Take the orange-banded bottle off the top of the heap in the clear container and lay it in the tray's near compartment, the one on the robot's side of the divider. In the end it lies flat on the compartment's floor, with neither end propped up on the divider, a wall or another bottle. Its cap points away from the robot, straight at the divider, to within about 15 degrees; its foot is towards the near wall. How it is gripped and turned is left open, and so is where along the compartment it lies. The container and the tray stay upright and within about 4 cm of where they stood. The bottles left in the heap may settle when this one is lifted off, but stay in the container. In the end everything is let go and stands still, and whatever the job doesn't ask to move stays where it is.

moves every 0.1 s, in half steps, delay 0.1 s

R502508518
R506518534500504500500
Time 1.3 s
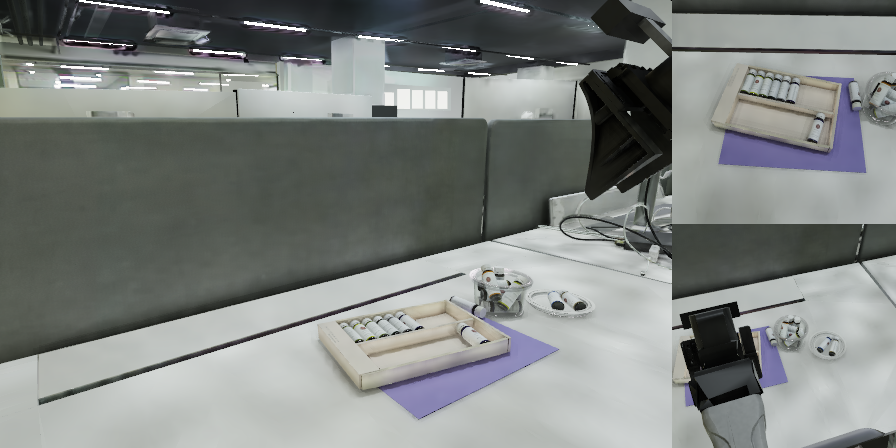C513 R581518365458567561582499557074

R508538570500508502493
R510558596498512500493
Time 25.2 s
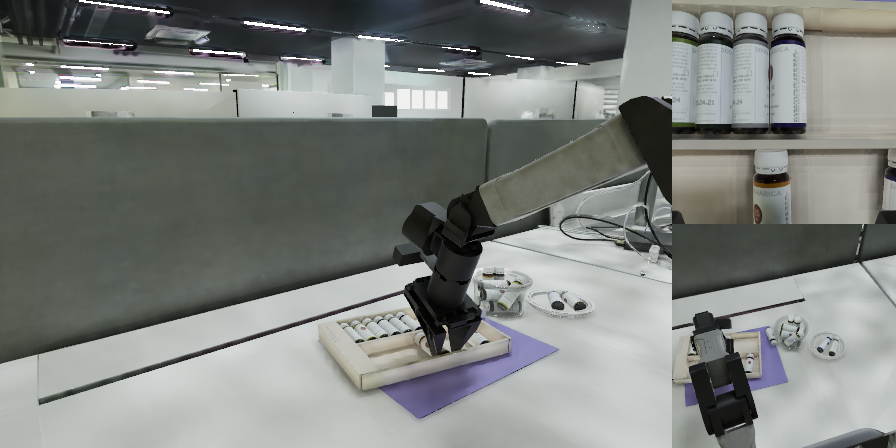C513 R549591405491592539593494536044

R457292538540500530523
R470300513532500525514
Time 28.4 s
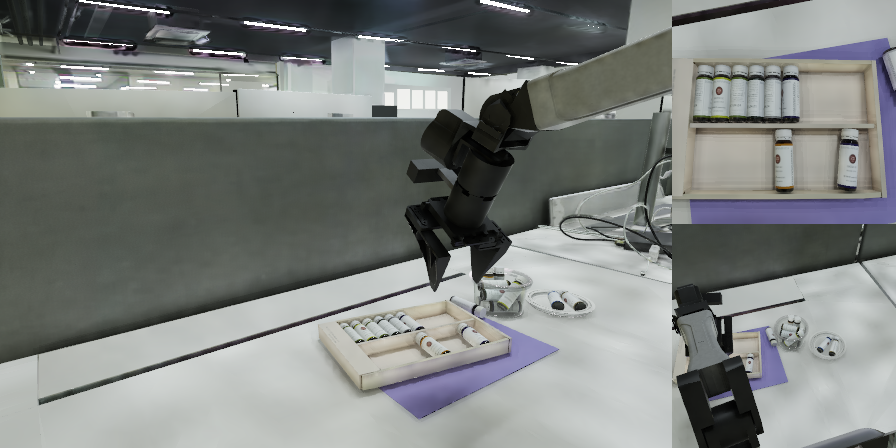C513 R550559399484587547593497536074

R503502497
hold
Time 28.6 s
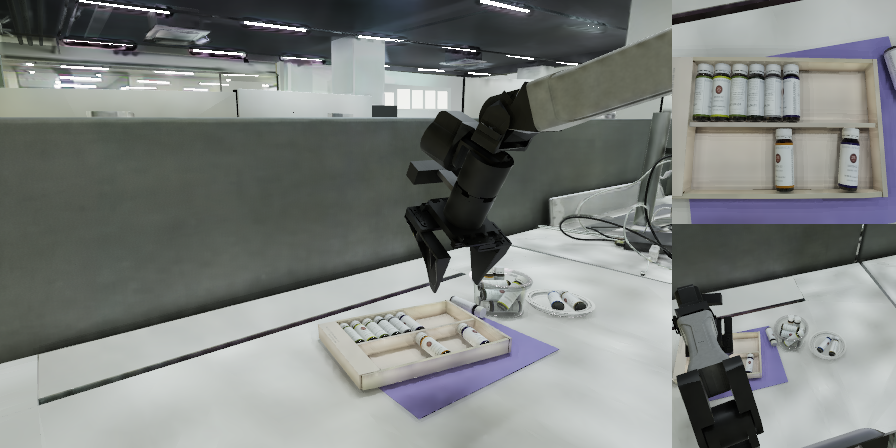C513 R550559399484587547593497536074

hold
hold
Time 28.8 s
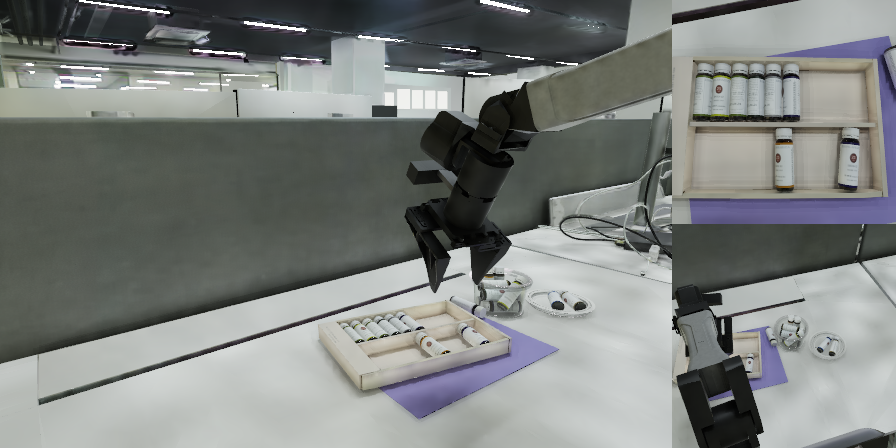C513 R550559398484587547593497536074

hold
hold
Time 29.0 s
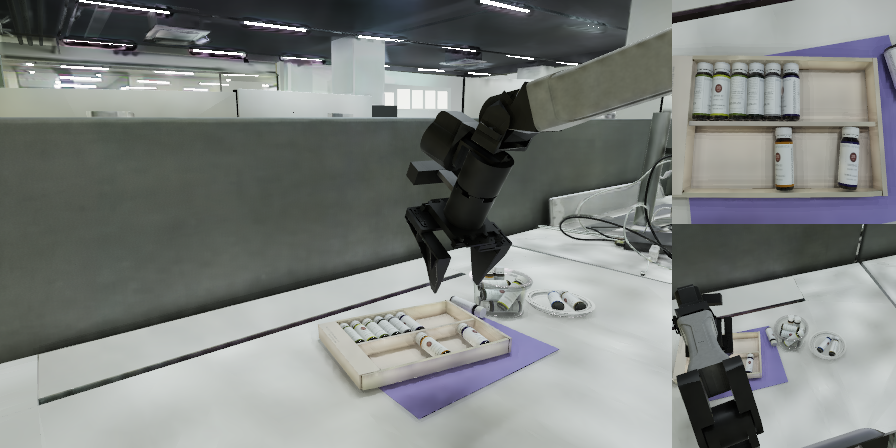C513 R550559398484587547593497536074

done
